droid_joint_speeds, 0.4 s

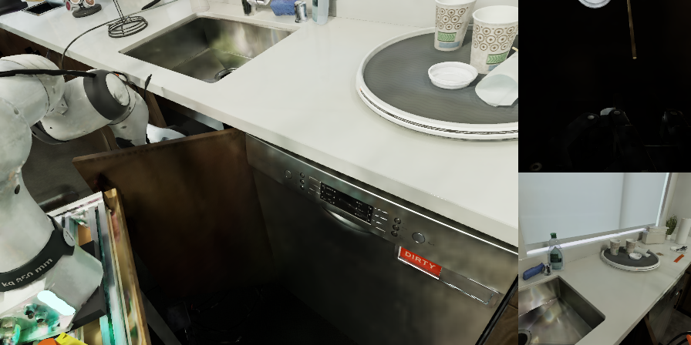R joints 67 100 -15 -54 -56 162 107, 391 554 330, 54 8 -84, -26 96 -8, 26. Camera 274 -494 1207, 20 72 -67, 90 -41 -17

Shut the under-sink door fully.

[-0.01, 0.00, 0.01, 0.00, -0.02, -0.01, -0.01, 0.60]
